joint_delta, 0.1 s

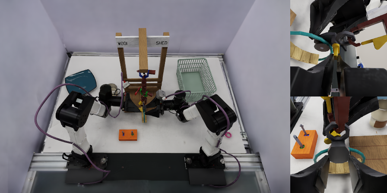R joints 26 106 33 62 -65 -7, 258 -6 100, -3 100 -8, 100 2 -4, 34. L joints -19 108 35 61 74 -54, 247 43 123, -5 -100 -5, -42 -2 91, 5. Camera -165 14 956, 51 -1 -86, 0 -100 1

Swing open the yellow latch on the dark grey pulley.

R501500502500493499466 L499562470709484183495
